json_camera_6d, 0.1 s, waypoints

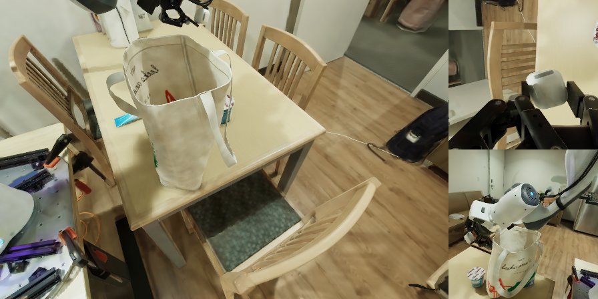R -70 -375 606, 67 14 73, -57 73 38, 44. Camera 605, 1 -62 -78
{"arm": {"position": [-0.070, -0.375, 0.606], "rotation": [0.476, 0.670, -0.570, -0.570, 0.728, 0.380], "gripper": 0.044}}

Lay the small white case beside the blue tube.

{"arm": {"position": [-0.103, -0.364, 0.636], "rotation": [0.431, 0.670, -0.604, -0.597, 0.714, 0.366], "gripper": 0.004}}
